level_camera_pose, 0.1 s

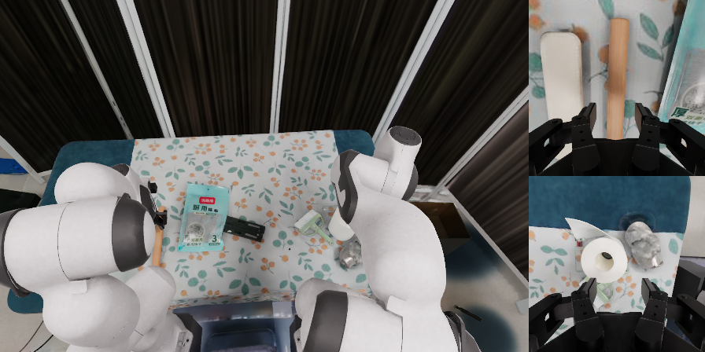R 327 849 457, 0 100 0, 14 0 -99, 52. L -358 1023 454, 4 100 -2, 99 -4 11, 45. Camera 1104, 2 83 55, 100 -3 0
R582712364500600500514500401052 L410756364504600498599496511045

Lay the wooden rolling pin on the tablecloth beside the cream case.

L411732365500600500600500508045
